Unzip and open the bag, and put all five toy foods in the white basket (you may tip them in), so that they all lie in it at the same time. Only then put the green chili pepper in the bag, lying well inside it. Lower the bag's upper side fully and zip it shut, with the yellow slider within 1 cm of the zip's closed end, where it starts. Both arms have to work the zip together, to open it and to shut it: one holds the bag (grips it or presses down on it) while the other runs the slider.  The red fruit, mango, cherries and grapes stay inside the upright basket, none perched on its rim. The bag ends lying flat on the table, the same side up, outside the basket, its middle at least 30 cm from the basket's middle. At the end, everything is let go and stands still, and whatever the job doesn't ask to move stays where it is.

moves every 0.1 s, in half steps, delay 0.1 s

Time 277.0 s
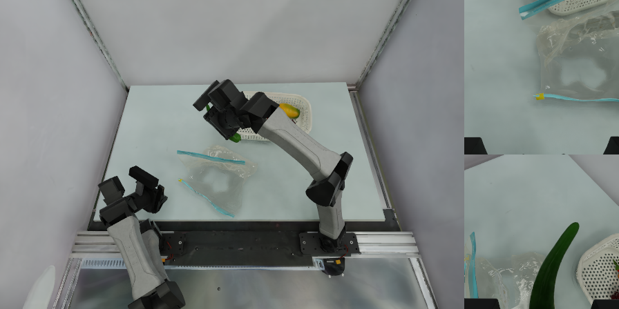C560 R487668372452575546558487581023 L433710335541563566586498449038

R498452415526488488490 L478506505507506503500
R499458416526488488490 L481504506509510504500
R499462416526488488490 L480502504509510504500
R510470443521492492490 L487500505509510504500
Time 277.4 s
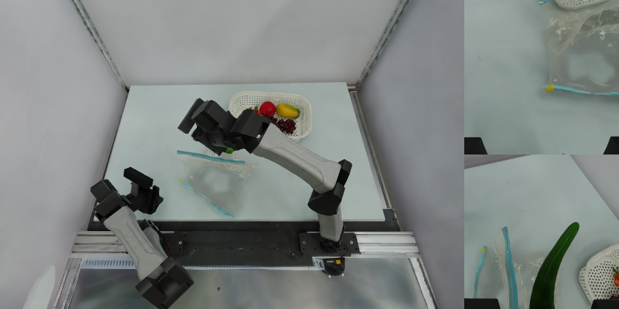C560 R481664356453572551548473583023 L429713334540564565587495451038

R511480445520492490490 L483500508509510504500
R510486439519492486490 L481500506509508504500
R504488430521490485490 L479502506507506503500
R498508425519488482490 L485496507509508506500
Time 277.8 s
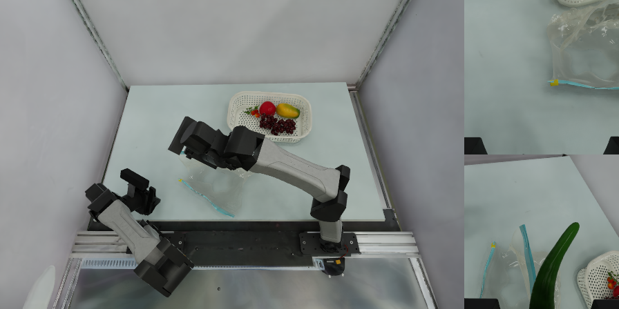C560 R479663347454571554542464583023 L426714334541564565587495450038

R498526433518490478490 L491492508508508507500
R507532458514494479490 L495490507507506505500
R508556472504498472490 L497490505507504503500
R508580480497502468490 L497490505505502503500
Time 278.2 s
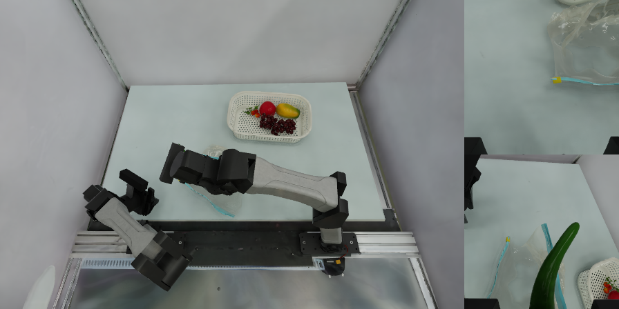C560 R476665336456570556533454583023 L425715334542563565585497448038

R505580483495502468490 L497490507505502503500
R500586482494500471490 L499490506
R503586485492500473490 L499494504
R508586488492500473490 L498496502
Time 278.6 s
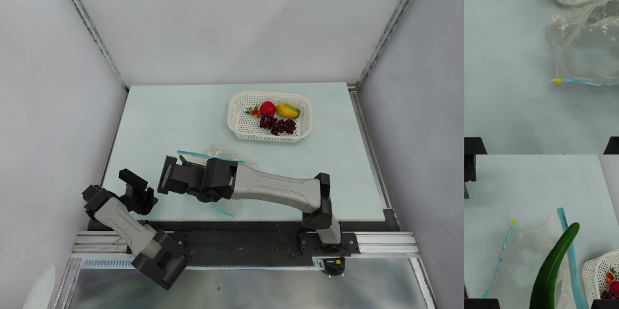C560 R476677335467577555527452583023 L424714335541563566585499448038

R509598496493500475490
R511604504491498477490
R511588506492498481490
R516582517493498485490
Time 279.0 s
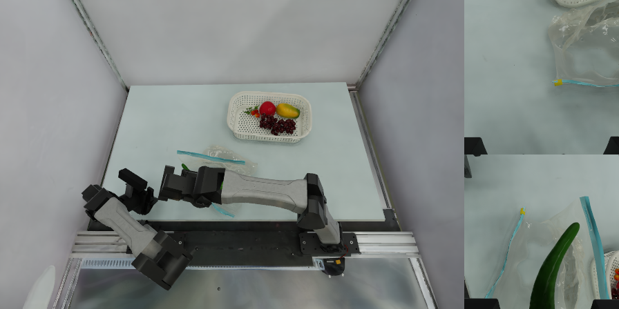C560 R475690335475581553522451584023 L424714335541562566585499448038

R518576529494498489490
R523570532496498489490
R525546519496498491490
R521534514497496495490
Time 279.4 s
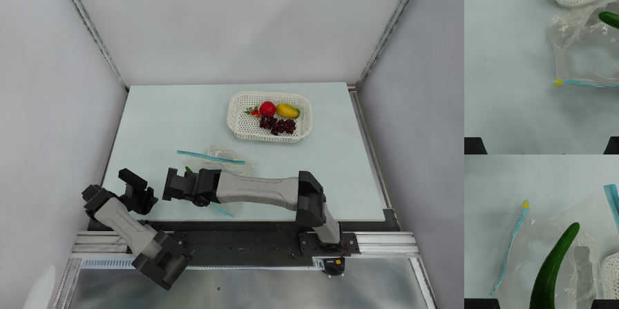C560 R476700339477582553522451584023 L424714335541562566585499448038

R519530512495496495490
R522528516495496495490
R520522516495496497490
R520520510497496496490
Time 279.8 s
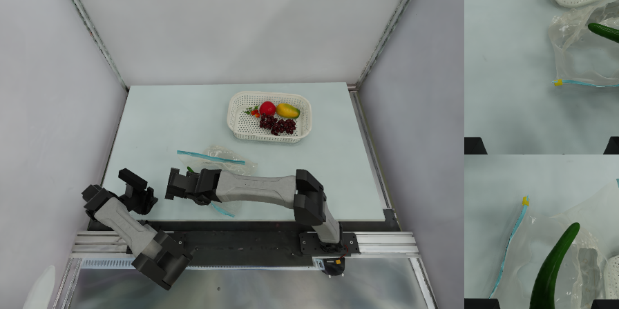C560 R476705342478582553522451585023 L424714335541562566585499448038

R520518506497496495490
R520514506497496496490
R518514508
R522516510495498497490
